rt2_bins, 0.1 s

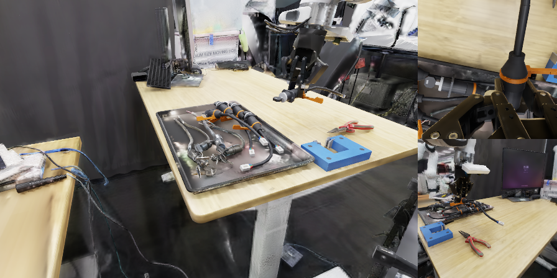R 528 -80 137, 3 17 -99, -99 17 -1, 29. Camera 206 534 346, 66 -58 -48, -67 -74 -3

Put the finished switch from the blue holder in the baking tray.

0 132 129 128 128 127 113 255
